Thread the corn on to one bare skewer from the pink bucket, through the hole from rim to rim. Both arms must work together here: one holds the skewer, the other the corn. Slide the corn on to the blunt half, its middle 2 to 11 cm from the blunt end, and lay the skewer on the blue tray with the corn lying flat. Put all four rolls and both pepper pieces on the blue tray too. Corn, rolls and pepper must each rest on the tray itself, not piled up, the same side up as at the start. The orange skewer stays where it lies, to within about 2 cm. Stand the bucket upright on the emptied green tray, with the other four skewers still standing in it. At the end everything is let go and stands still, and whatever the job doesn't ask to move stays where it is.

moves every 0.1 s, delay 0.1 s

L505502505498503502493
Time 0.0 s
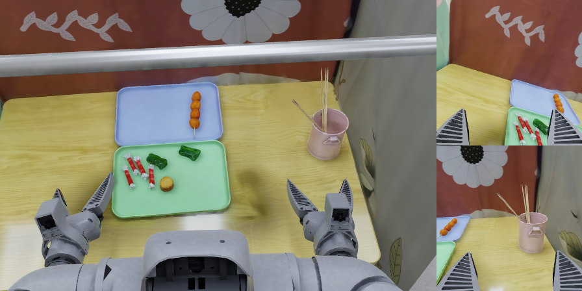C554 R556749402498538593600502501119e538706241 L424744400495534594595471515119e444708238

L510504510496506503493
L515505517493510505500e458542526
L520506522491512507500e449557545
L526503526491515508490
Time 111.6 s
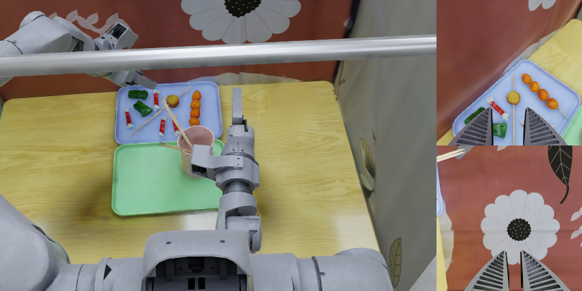C554 R510714440503501600500400501019e562747305 L452749483539582543574500433047e397644374

hold
hold
hold
hold
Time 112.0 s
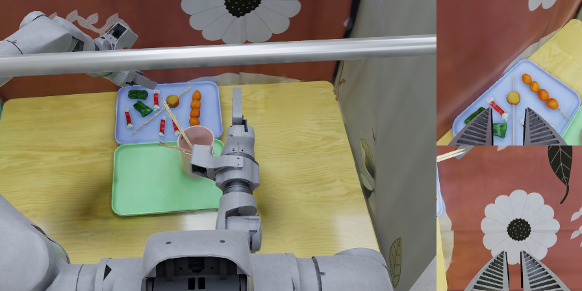C554 R510714440503501600500400501019e562747305 L452749483539582543574500433047e397644374

done
